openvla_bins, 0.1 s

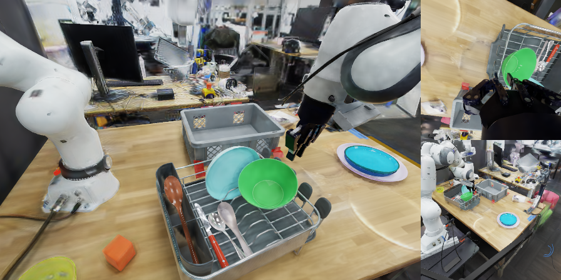R 234 39 560, -12 81 57, -82 24 -51, 31. Camera 545, 2 -83 -56

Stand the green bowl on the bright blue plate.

126 128 127 128 128 127 87
